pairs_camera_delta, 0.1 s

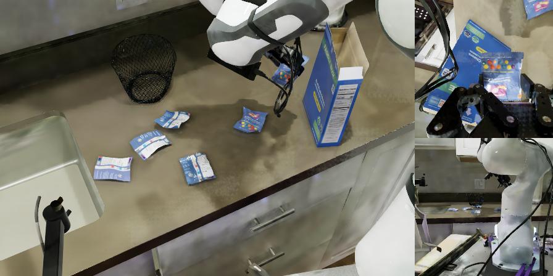R 185 -162 999, 57 39 72, -58 -43 69, 62. Camera 824, 0 -67 -74

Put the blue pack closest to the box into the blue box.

position x=+25 y=-47 z=-37 rotation rx=+8.1 ry=+11.1 rz=-1.2 grip=-40
